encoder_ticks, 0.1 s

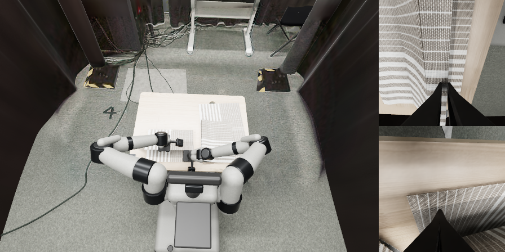R joints -64 33 -107 -112 -59 9 -41, 282 23 25, 25 25 -93, -7 97 24, 0. L joints -66 62 -88 -130 11 58 -41, 301 162 107, 0 1 -100, -100 -3 0, 8. Camera -177 27 1299, 47 0 -88, 3 -100 2
1318,2419,826,771,1379,2149,1577,0,1295,2749,1043,568,2169,2710,1580,8

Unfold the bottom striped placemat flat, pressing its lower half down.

1324,2409,836,786,1386,2140,1575,0,1284,2743,1056,572,2175,2703,1563,0
